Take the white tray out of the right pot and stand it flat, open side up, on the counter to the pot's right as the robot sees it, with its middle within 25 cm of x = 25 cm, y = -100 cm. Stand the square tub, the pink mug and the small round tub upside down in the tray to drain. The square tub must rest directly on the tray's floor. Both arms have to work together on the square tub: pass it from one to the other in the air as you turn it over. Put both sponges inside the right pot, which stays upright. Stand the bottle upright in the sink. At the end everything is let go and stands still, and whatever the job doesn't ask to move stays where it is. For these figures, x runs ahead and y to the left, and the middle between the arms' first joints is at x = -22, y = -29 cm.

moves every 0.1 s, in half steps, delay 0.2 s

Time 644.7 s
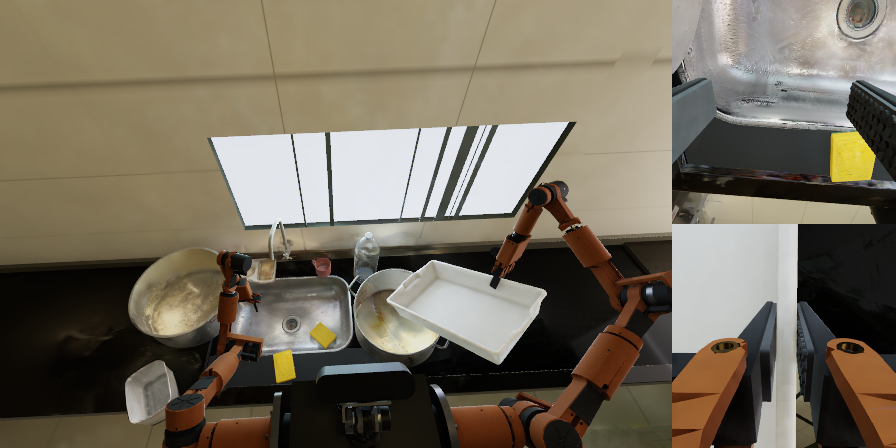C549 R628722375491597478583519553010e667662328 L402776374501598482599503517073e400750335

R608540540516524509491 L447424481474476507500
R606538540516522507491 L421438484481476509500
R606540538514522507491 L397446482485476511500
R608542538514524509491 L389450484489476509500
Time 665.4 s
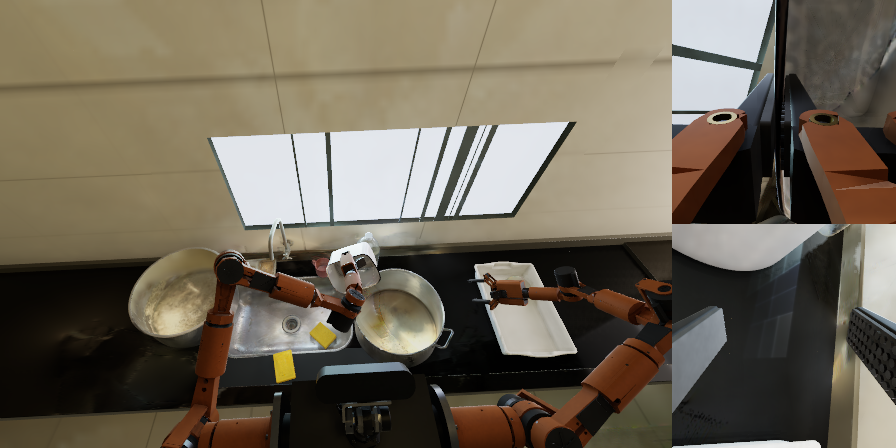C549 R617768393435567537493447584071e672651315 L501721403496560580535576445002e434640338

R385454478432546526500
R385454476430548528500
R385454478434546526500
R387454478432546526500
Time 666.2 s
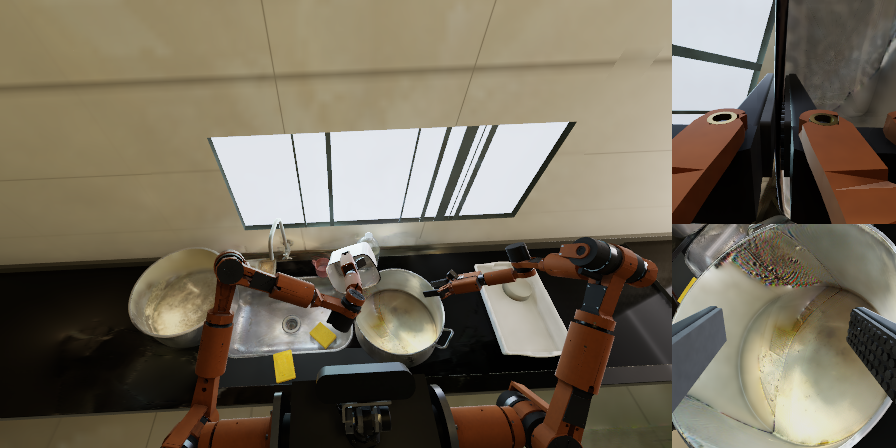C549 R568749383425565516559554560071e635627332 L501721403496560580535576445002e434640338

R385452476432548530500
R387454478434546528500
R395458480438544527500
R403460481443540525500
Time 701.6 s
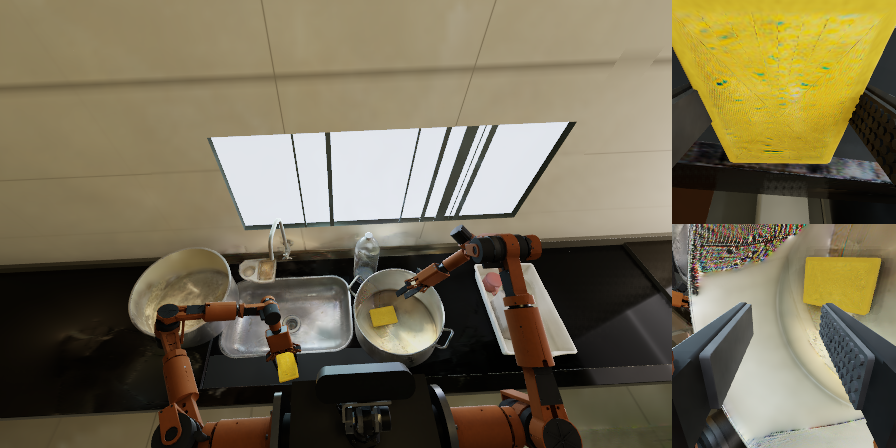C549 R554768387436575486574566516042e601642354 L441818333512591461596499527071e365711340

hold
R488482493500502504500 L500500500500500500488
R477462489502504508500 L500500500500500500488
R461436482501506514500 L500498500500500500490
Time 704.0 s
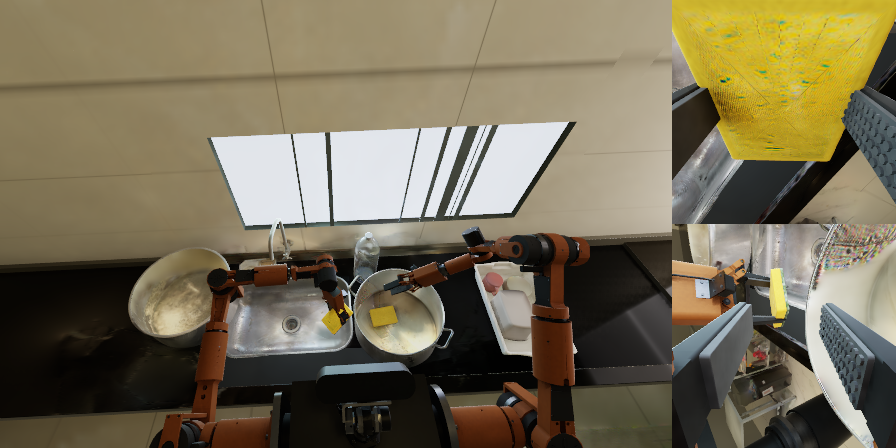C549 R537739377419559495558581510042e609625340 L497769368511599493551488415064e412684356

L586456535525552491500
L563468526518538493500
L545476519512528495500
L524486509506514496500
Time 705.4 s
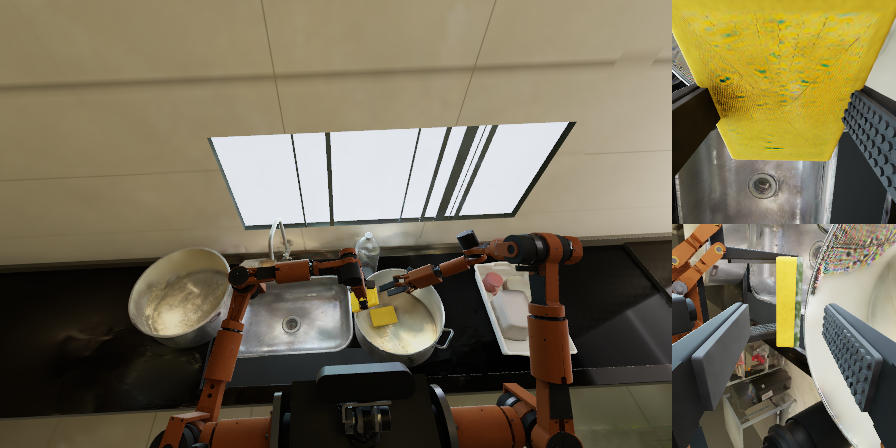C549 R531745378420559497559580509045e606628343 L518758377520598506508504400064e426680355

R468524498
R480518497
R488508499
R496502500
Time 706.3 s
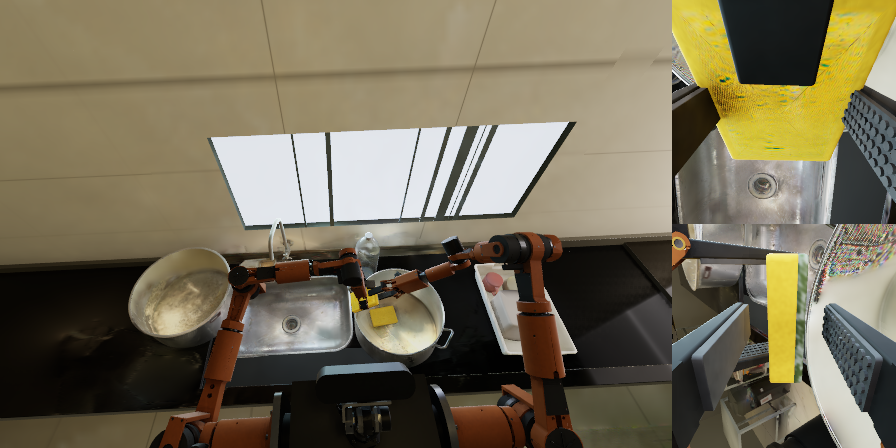C549 R524750378420560498560580508045e602632346 L518758377520598506508504400064e426680355

R500500500500500500473 L500500500500500500507
R500500500500500502493
hold
hold
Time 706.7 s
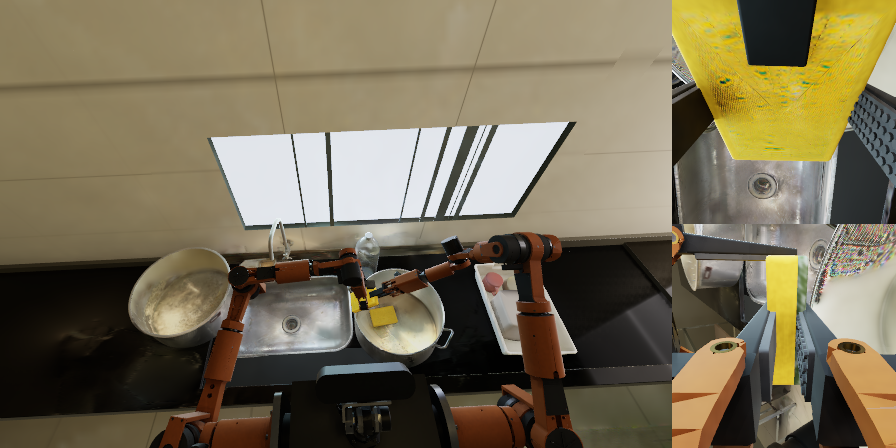C549 R523750378420560498559580508010e602632346 L518758377520598506508504400070e426680355

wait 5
L498490498
L494478498
L492464502
L492456504500498498500
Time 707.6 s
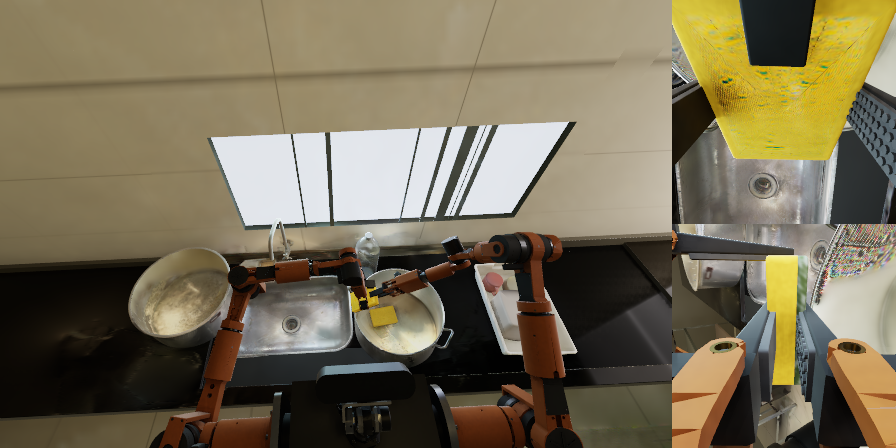C549 R523750378419559498559580508011e603632347 L517756377521598506508505400070e425679354

R516510493498498496500 L493452524505494488500
R531518484498496492500 L492450542507492478500
R552530471499492486500 L492454568508488466500
R566536462499490484500 L495460588510484459500
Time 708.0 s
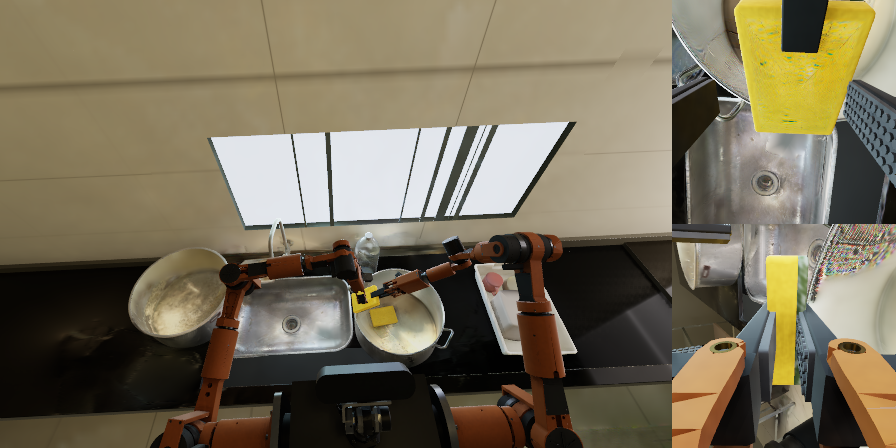C549 R527752376421562496561579508011e603632346 L516746382528595509512506401070e417678355

R576546458499490482500 L492464604513480453500
R579554456499490482500 L492466612515478449500
R558564463499492484500 L496472614515474447500
R536570472499494488500 L498478610513474447500
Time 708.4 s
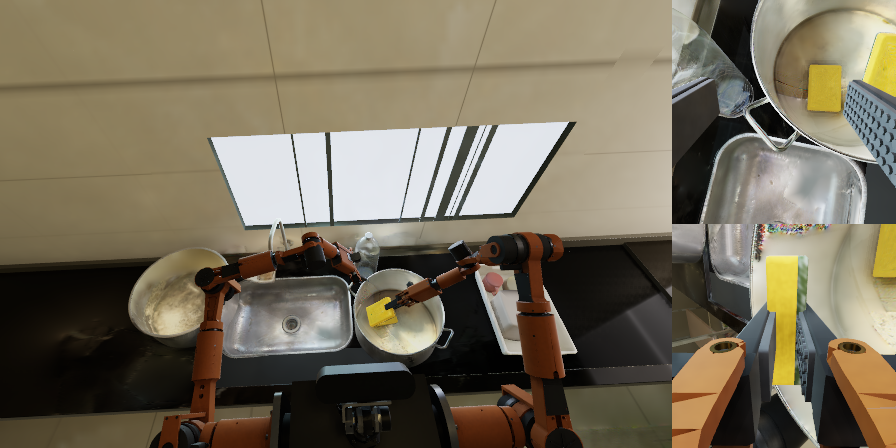C549 R542762367431571490570570513011e602633347 L515737403557578524528509404070e399687354

R513580481498496494500 L496482600511478453500
R495588488 L497488592510478457500
R486588491 L498492570508482466500
R484584493 L497494550507488476500
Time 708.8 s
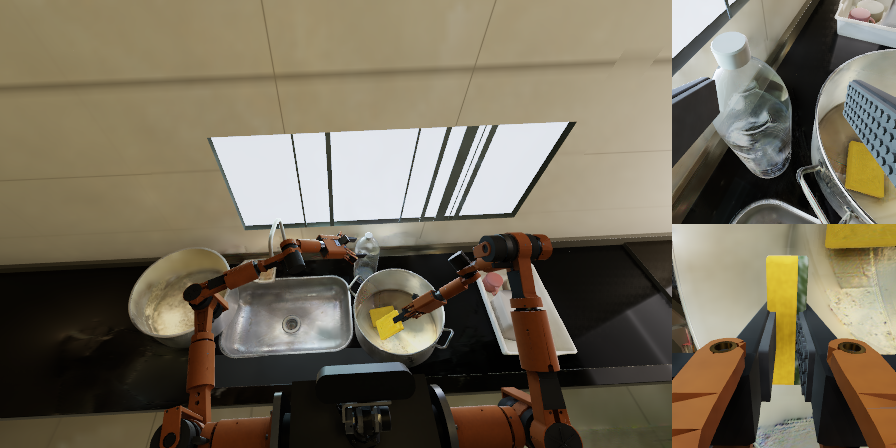C549 R546779363435575487574566516011e603641353 L516732424576550542547503412070e388704351

R486570495 L501498524503494488500
R490558495 L502500504
R494540496
R498526498
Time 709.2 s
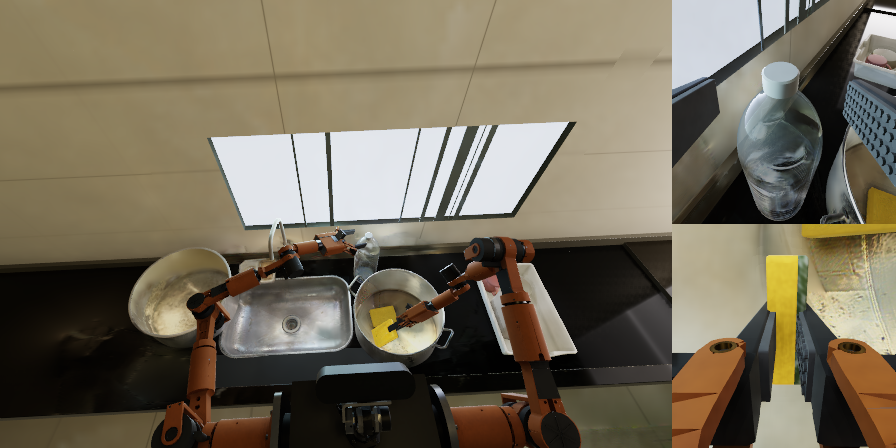C549 R544794362435575487574566515011e604655360 L516732431578541548552500415070e387712350

R500512500
hold
hold
hold
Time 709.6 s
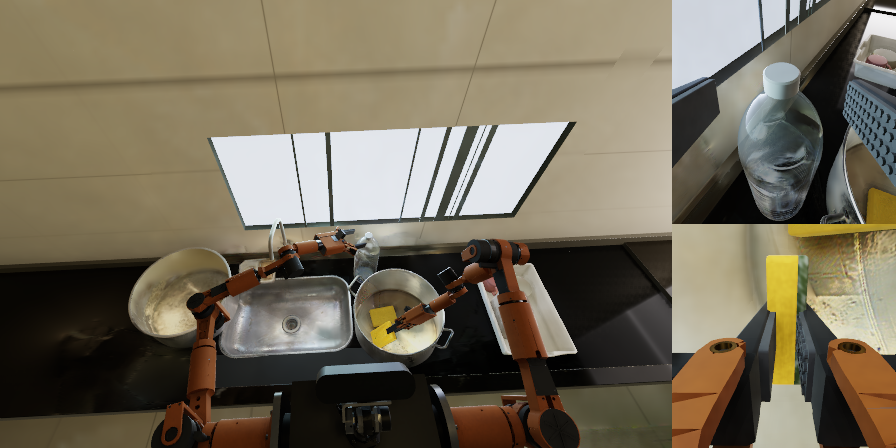C549 R543798362435575487573566515011e604659362 L516732431578541548552500415070e387712350

R500500500500500498533 L510504507500500500483
R500500500500500498533 L517508513500500500483
R500500500500500500524 L529514518500500500487
R500500500500500500507 L537520522
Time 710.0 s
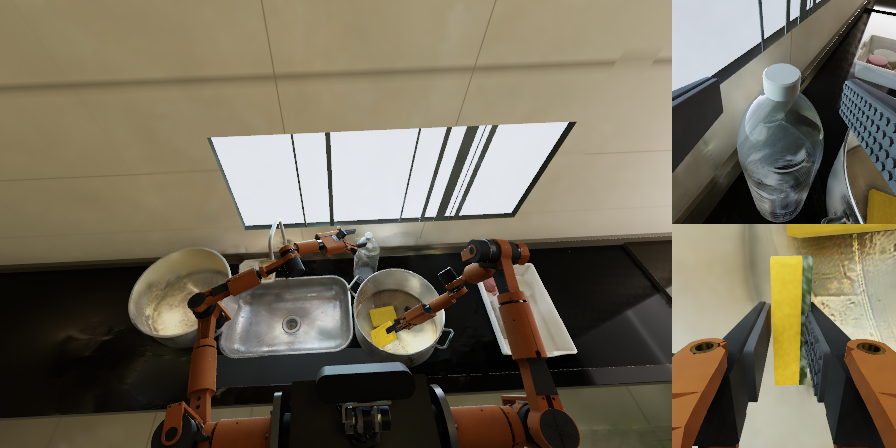C549 R543798362435575487574566515036e604659362 L517732432578541548553500415053e390712350

R508486500 L535520518
R514470503 L533520518
R522452505 L525514513
R530438506 L516510509
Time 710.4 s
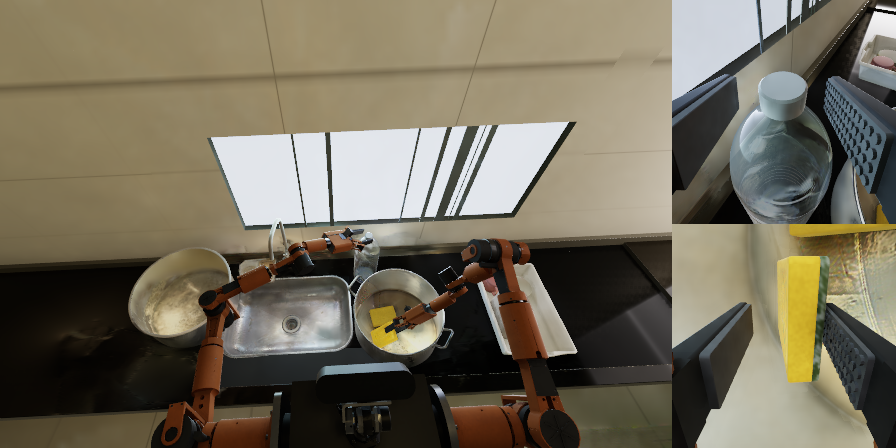C549 R544795362435575487574566515042e604655360 L524736437578541548553500415052e396712352

R538426510 L508506502
R541416510
R540412508
R540410504
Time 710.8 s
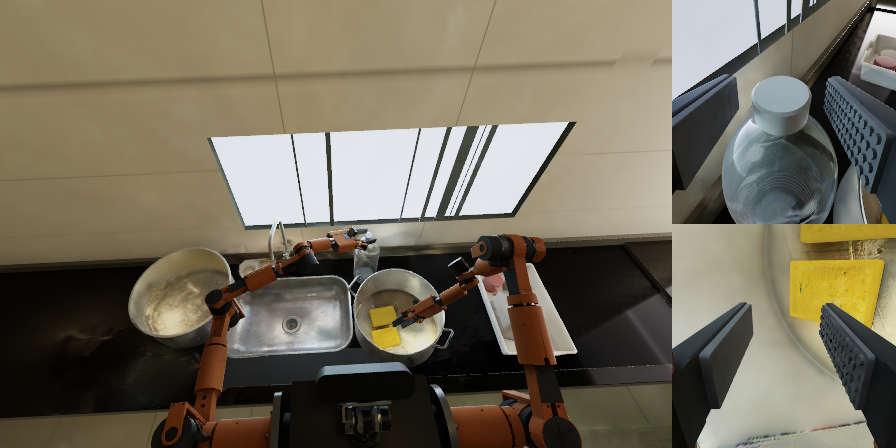C549 R552780364435575487574566515042e606642353 L526738438578541548553500415052e400712353

R538404502
R538398500
R530404498
R528412496
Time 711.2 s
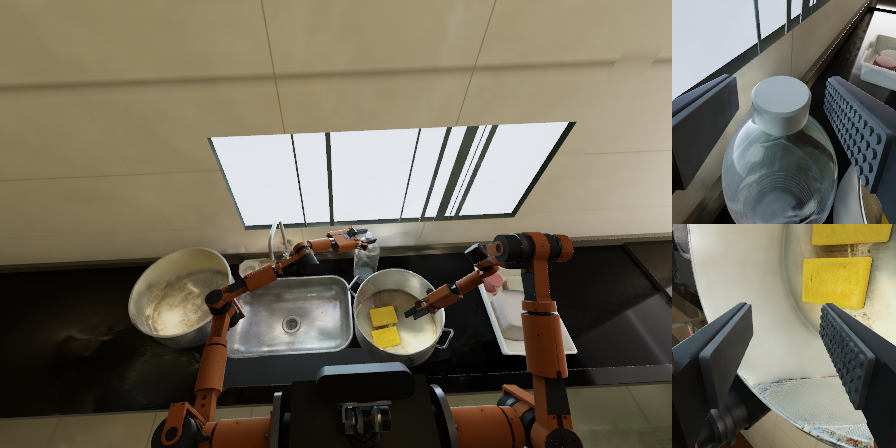C549 R560759364435575487574566514042e607627343 L527738438578541548553500415052e400712353

R520432497
R516450497
R508476498e509486480
R502494498e510496493
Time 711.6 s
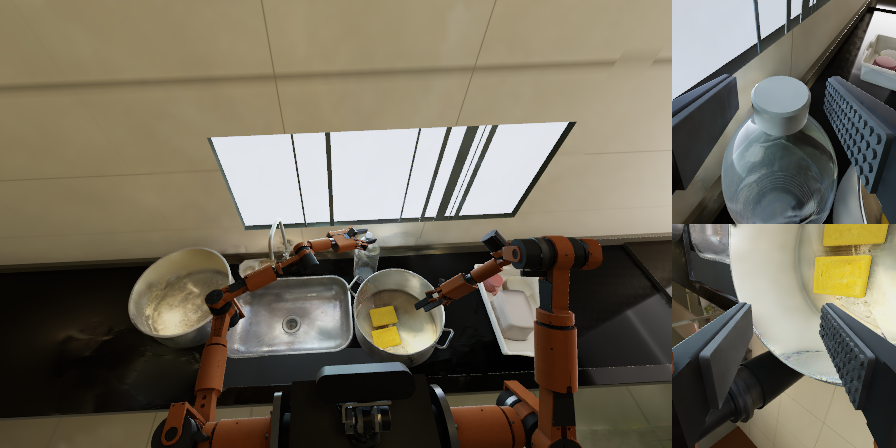C549 R565744363436575487574566515042e607618333 L527738438578541548553500415052e400712353

hold
hold
hold
L500498500500500500460
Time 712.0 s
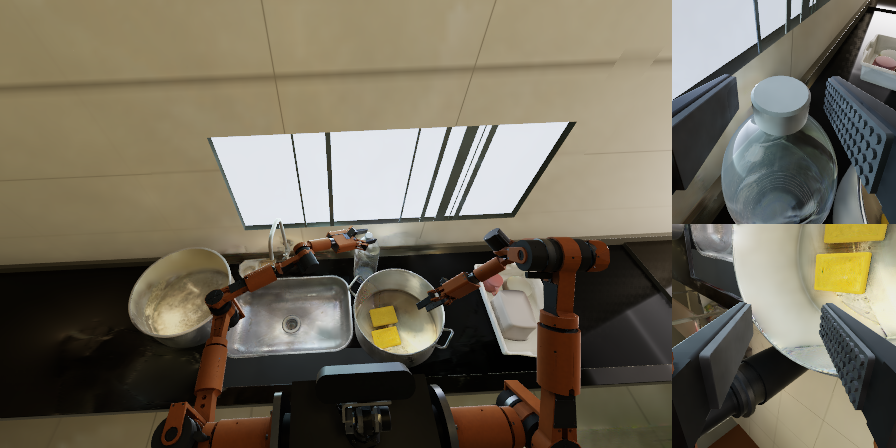C549 R565744363436576487574566515042e608617331 L527738438578541548553500415052e400712353

L500498500500500500460
L498500500500500500460
L500500500500500500472
L500500500500500500472
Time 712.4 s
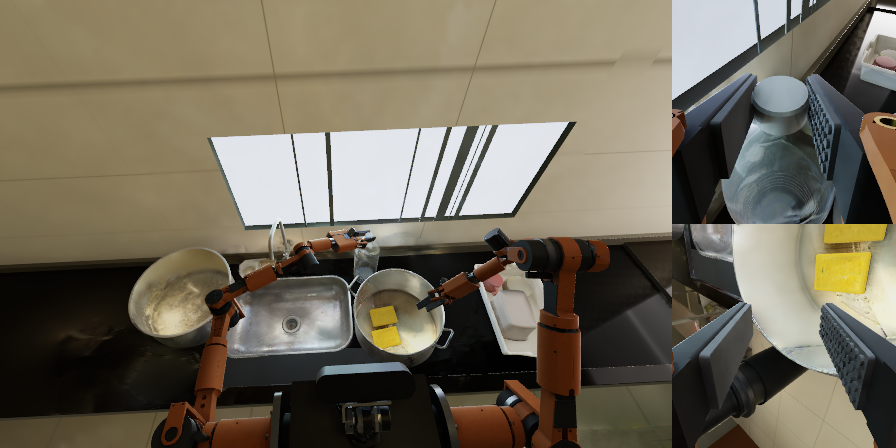C549 R565744363436576487574566515042e608617331 L527738438578541548553500415029e400712353

L500500500500500500472
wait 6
L496490500
L490480499500502500490
L472474496500506500490
L454472497500506500490
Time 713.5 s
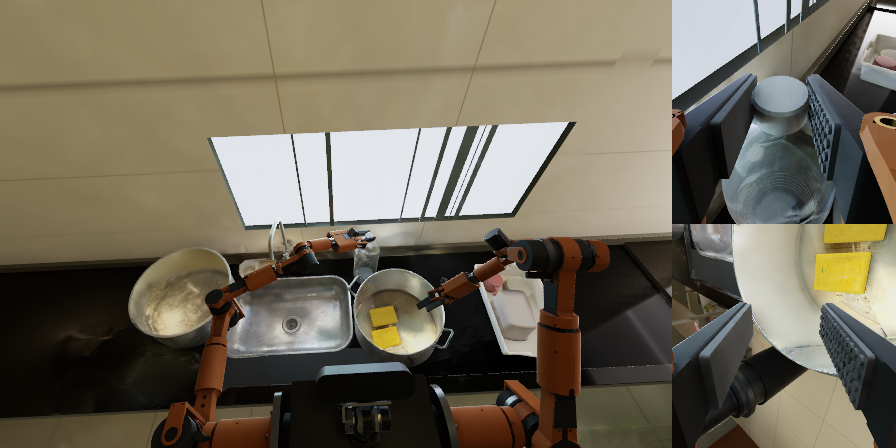C549 R565744363436576487574565515042e608617331 L526736438578541547552500415029e398711352

L432476494498508498490
L414480491500512500490
L409488479498514500490
L408492469498516498490
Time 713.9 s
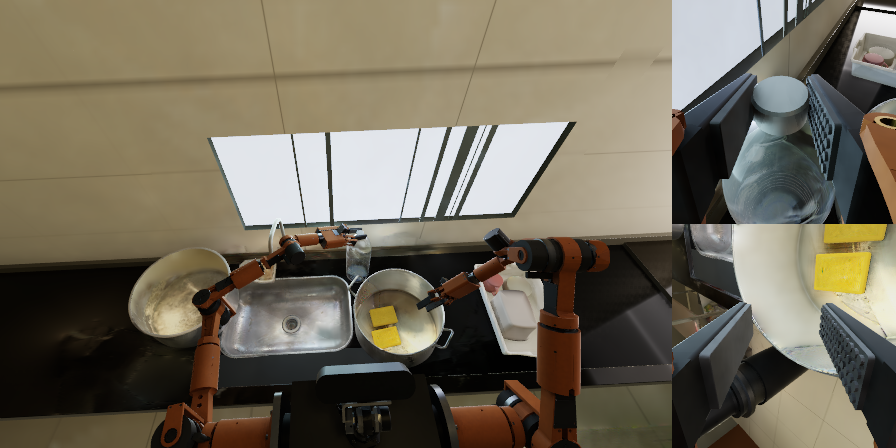C549 R565744363436576487574565515042e608617331 L513730436582541541545501411029e388710350

L417500449498516498490
L426504434498516500490
L428508420498518500490
L431512414498518500490
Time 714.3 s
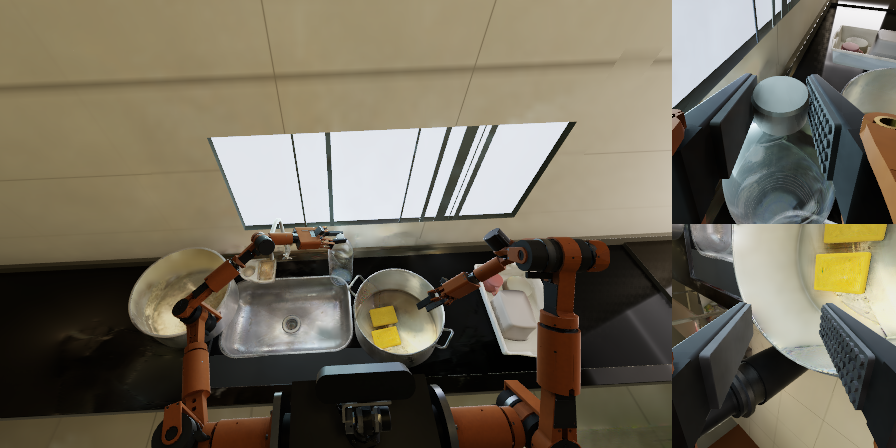C549 R565744363436576487574565515042e608617331 L494730426586541531533500406029e374714343

L435518416500516500490
L436522418498516500490
L448538427498514500490
L455554439500512500490
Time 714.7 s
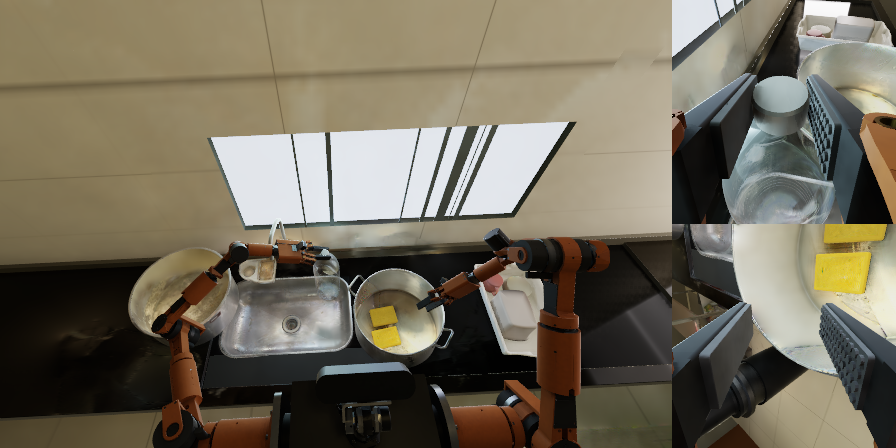C549 R565744363436576487574565515042e608617331 L480733408589541518520500402029e361720334

L465572450500508500490
L474584459498506500490
L480586465498506500490
L482588467498504500490
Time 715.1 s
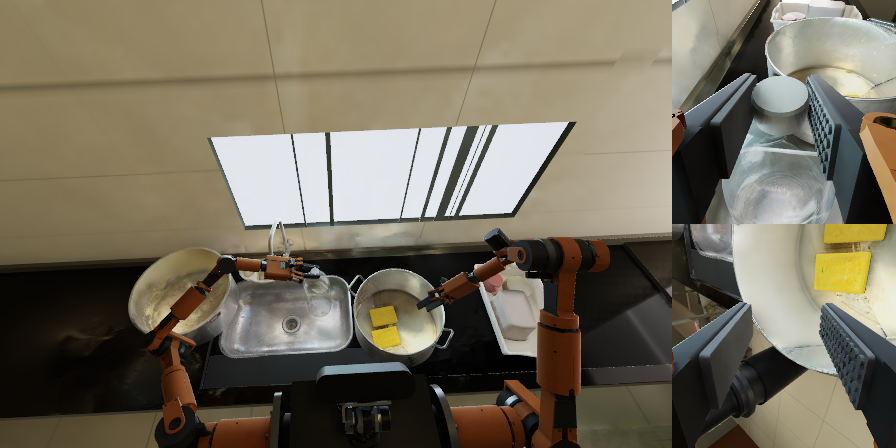C549 R565744363436576487574565515042e608617331 L473747396591541511512501401029e355729325

L485576475498504500490
L489564481
L495546490
L498532496
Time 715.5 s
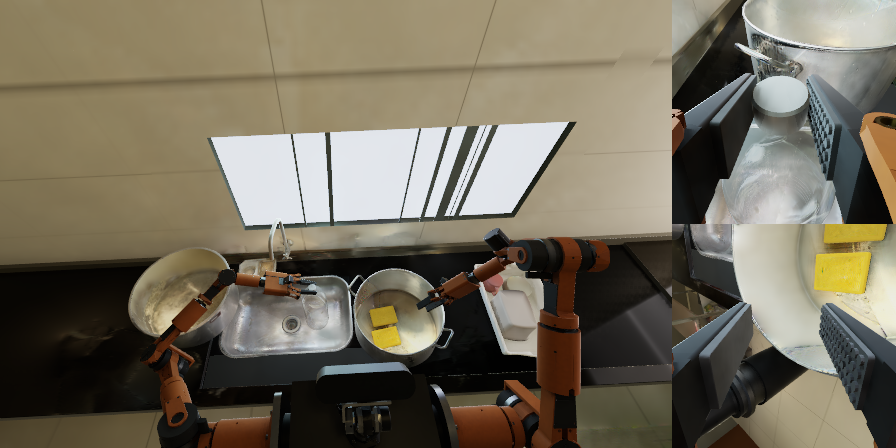C549 R565744363436576487574565515042e608617331 L469763391591541509509500400029e353736319

L500522498
L500516498
L500508500
hold
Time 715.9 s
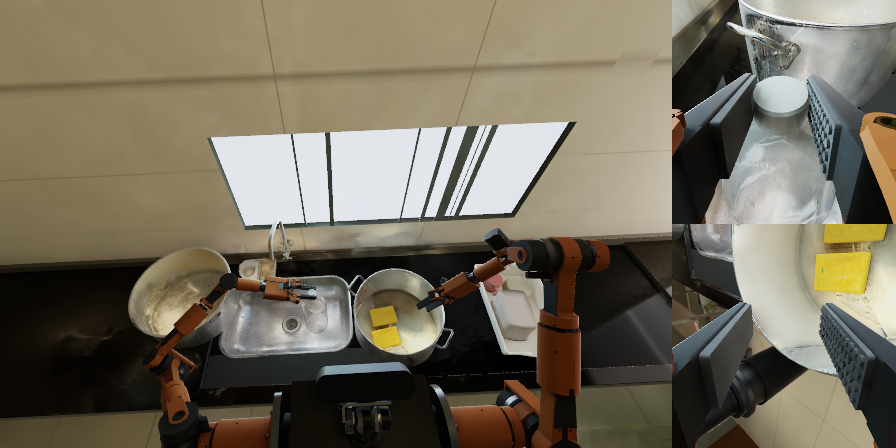C549 R565744363436576487574565515042e608617331 L469769389591541508509500400029e354739317

hold
hold
L500500500500500500529
L502500500500500500529
L500500500500500500527
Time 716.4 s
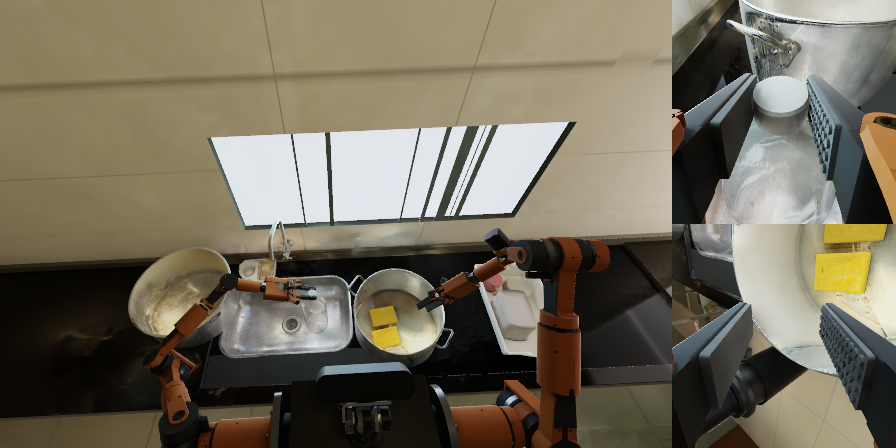C549 R565744363436576487574565515042e608617331 L469769389591541508509499400030e354739317

L500498500500500500510
hold
hold
hold
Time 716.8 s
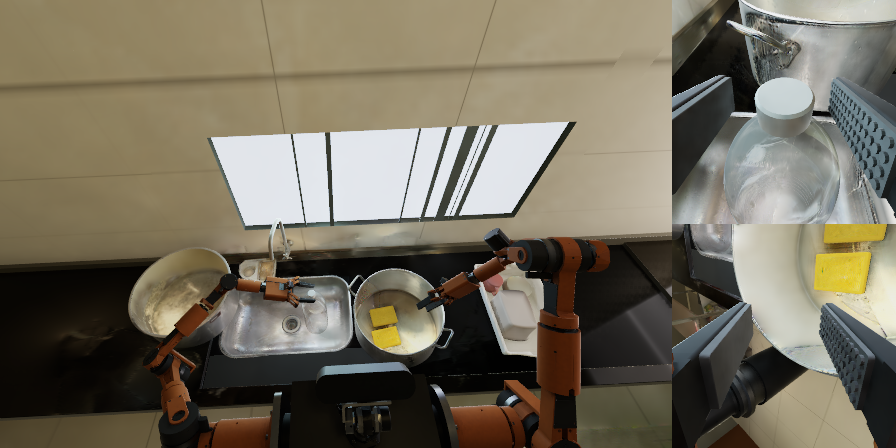C549 R565744363436576487574565515042e608617331 L469769389591541508509499400056e353738316

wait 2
L492494500
L482486497
L470476496
L460468498
L450454497
L444442495
L448442495
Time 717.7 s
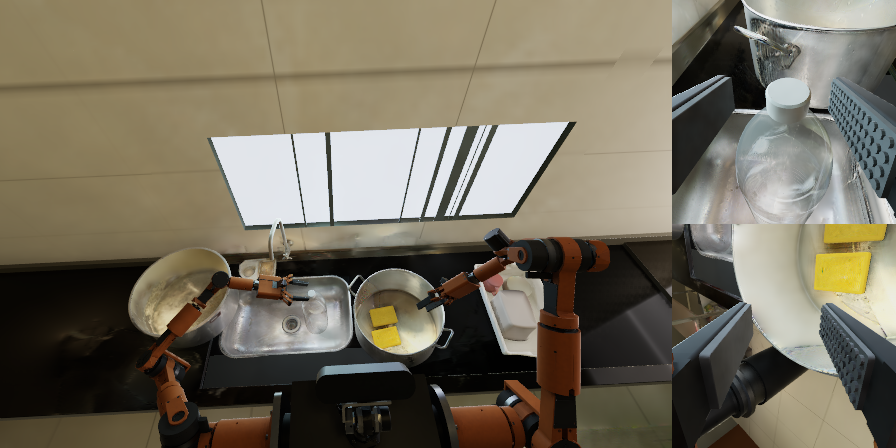C549 R565744363436576487574565515042e608617331 L461762389591541508510499400056e349735314

L452444497
L462454498
L470464498
L486482499
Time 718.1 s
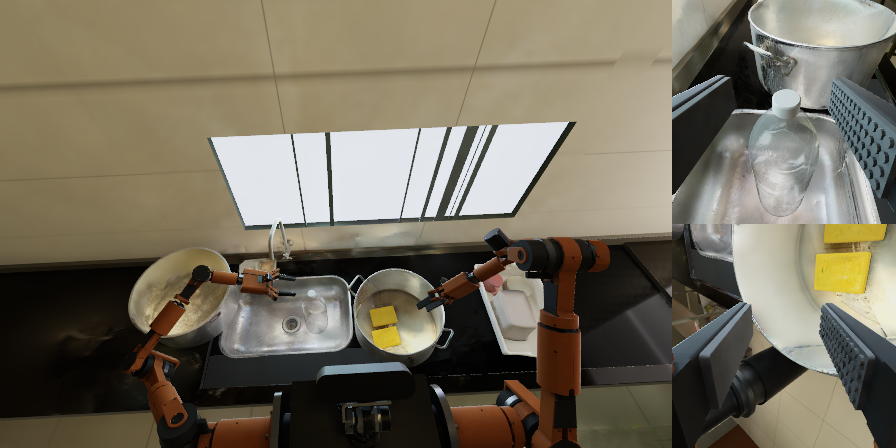C549 R565744363436576487574565515042e608617331 L450750388591540509510500400056e344730312

L498496500
hold
hold
hold
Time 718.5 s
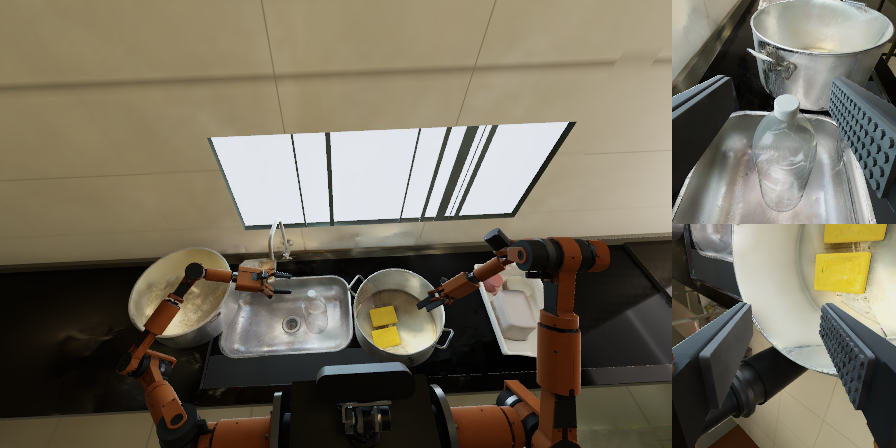C549 R565744363436576487574565515042e608617331 L449748388591541509509500400056e343729312

hold
hold
hold
hold
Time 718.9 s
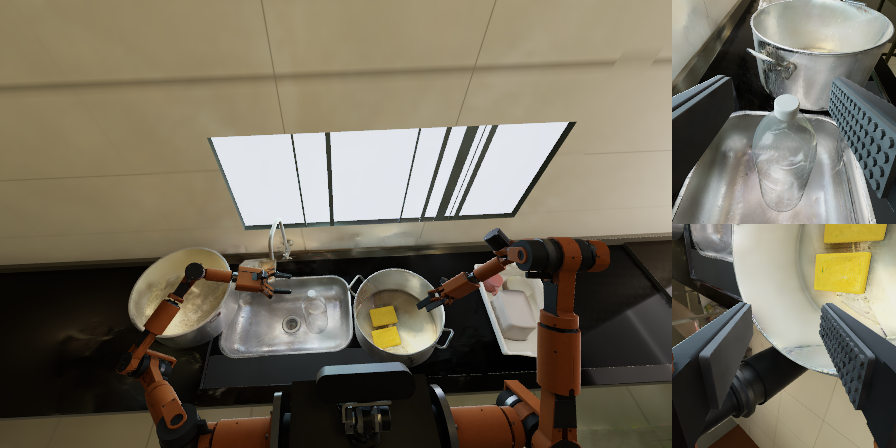C549 R565744363436576487574565515042e608617331 L449748388591541509509500400056e343729312

hold
hold
hold
hold
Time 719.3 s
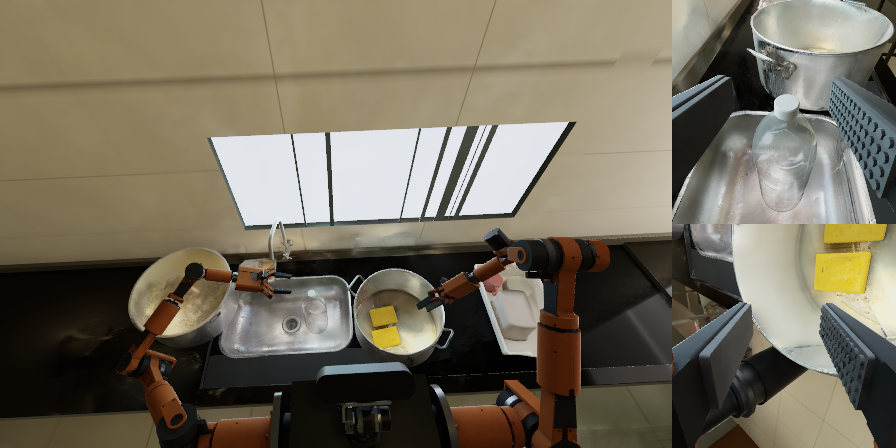C549 R565744363436576487574565515042e608617331 L449748388591541508509500400056e343729312

hold
hold
hold
hold
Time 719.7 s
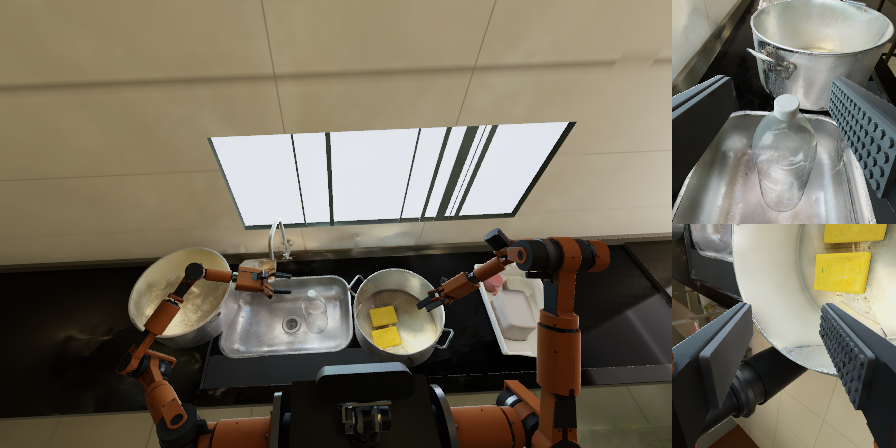C549 R565744363436576487574565515042e608617331 L449748388591541508509500400056e343729312

done
